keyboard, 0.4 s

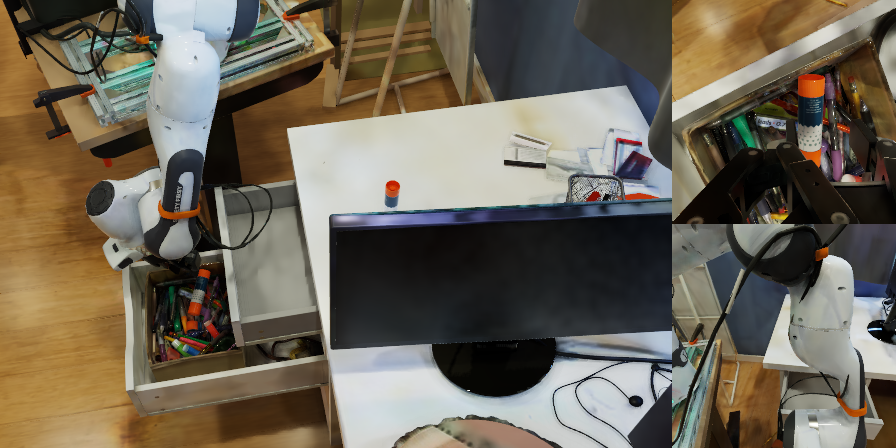R -328 1440 914, 29 95 14, 93 -24 -26, 44. Camera 1205, 0 81 58, 100 0 0

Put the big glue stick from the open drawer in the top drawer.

> d14 f46 w5
